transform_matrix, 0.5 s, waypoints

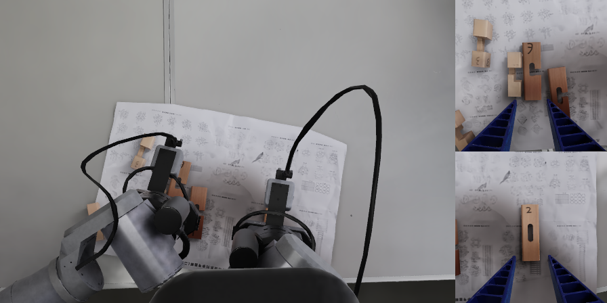R 227 -87 45, 37 -7 -93, -18 -98 0, 45. L 274 87 41, 30 -8 -95, -26 -97 0, 43. Camera 143 -8 1129, 20 -1 -98, -3 -100 0
right matrix: 0.912 -0.180 0.369 0.227 -0.166 -0.984 -0.071 -0.087 0.375 0.003 -0.927 0.045; gripper: 0.045
left matrix: 0.917 -0.259 0.303 0.274 -0.246 -0.966 -0.081 0.087 0.313 0.000 -0.950 0.041; gripper: 0.043

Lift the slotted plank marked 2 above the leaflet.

right matrix: 0.912 -0.180 0.369 0.228 -0.166 -0.984 -0.071 -0.087 0.376 0.003 -0.927 0.019
left matrix: 0.918 -0.261 0.300 0.274 -0.247 -0.965 -0.082 0.085 0.311 0.001 -0.950 0.015; gripper: 0.042
